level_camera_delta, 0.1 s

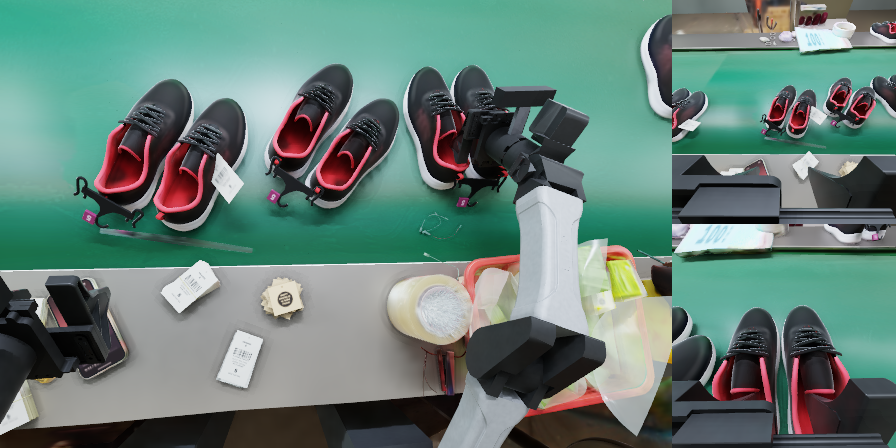R 374 632 294, -9 69 72, 99 1 12, 67. L -221 421 -7, -4 65 75, 100 2 3, 74. Camera 661, 15 97 19, 99 -16 0

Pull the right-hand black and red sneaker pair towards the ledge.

R501500501500501500499 L500500500500500500500
